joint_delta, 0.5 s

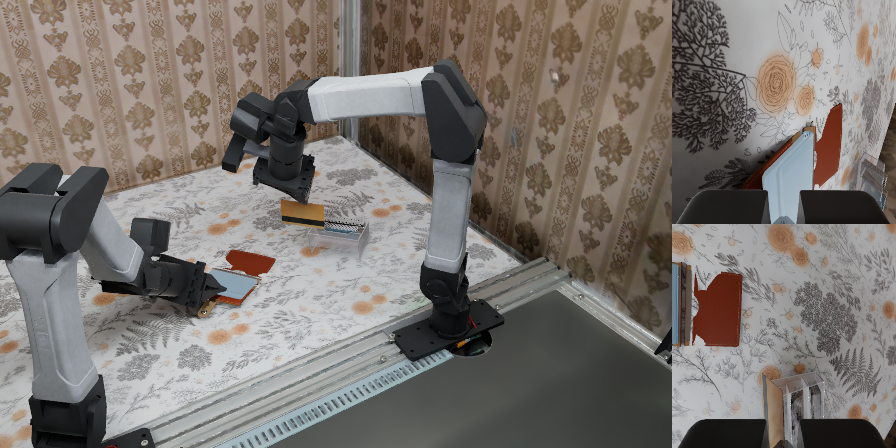R joints 39 90 77 -58 23 -13, 284 -169 154, 48 -11 -87, 64 -64 43, 0. L joints -36 100 35 25 13 -80, 271 12 22, 47 -62 -63, 39 -50 78, 0. Camera -630 252 762, 74 -39 -55, -47 -88 0

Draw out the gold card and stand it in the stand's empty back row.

R546424360566668502500 L496501495493490502500
